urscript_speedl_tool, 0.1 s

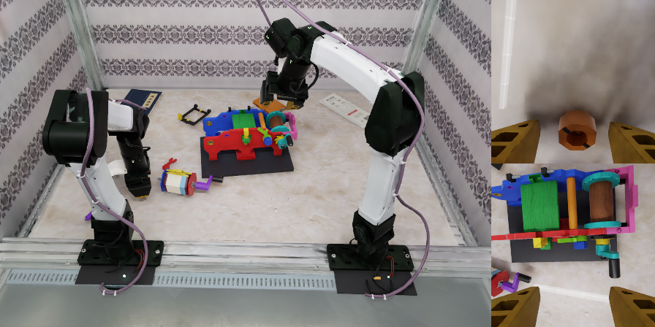R 84 580 839, -20 91 35, 98 20 5, 49. L -293 805 754, 1 100 1, -25 -1 97, 47. Camera 820, 0 69 73, 100 0 0

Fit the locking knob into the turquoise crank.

speedl(in_tool([0.000, 0.000, 0.000, 0.00, 0.00, 0.00]), a=5) # right
rq_move(119) # right
speedl(in_tool([0.000, 0.003, -0.003, 0.00, 0.00, 0.00]), a=5) # left
rq_move(122) # left
